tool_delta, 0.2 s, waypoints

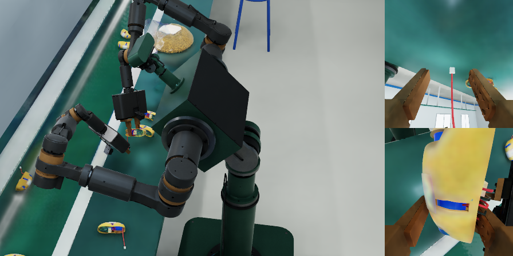R -217 1193 1527, 12 86 -49, -57 -34 -75, 36. L -256 1251 1496, 40 86 32, -68 5 73, 36. Base. Camera 1331, 0 61 79, 100 0 0

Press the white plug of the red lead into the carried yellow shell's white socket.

R500500500500500500493 L500500502501501504499 B500500500
